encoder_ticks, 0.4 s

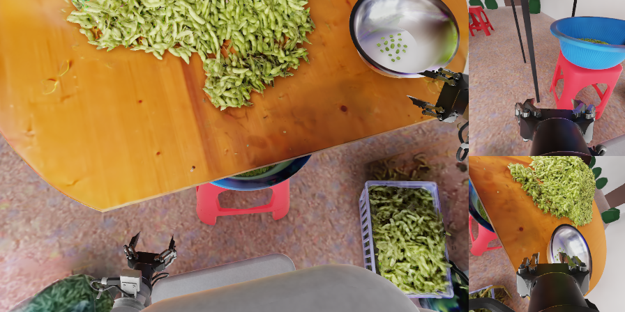R joints -125 24 98 111 13 -10 -50, 439 -479 888, 69 17 -70, 70 -38 61, 46. L joints 101 -72 -18 -111 -7 17 -1, 310 146 537, 73 -23 -64, -30 -95 0, 88. Camera 112 -25 1634, 32 -7 -94, -21 -98 0
625,2315,3160,3310,2193,1937,1481,46,3200,1231,1846,783,1967,2243,2036,88

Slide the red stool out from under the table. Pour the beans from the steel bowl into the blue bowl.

615,2294,3173,3289,2145,1971,1461,46,3116,1200,1922,859,1973,2273,1981,88
